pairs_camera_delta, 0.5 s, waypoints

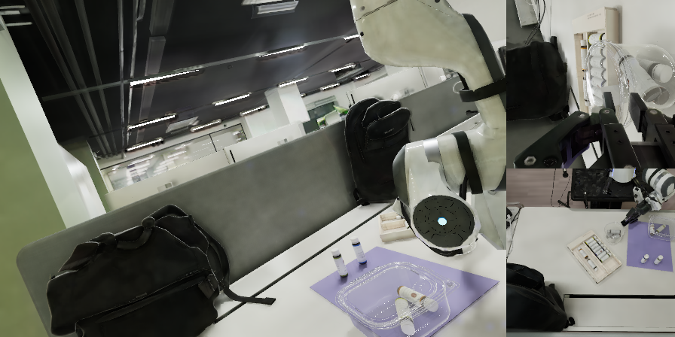R 459 127 642, 59 16 79, 11 95 -28, 18. Camera 413, -36 -93 -5

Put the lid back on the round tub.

position x=-24 y=-8 z=-31 rotation rx=-1.8 ry=-1.1 rz=-0.7 grip=+3
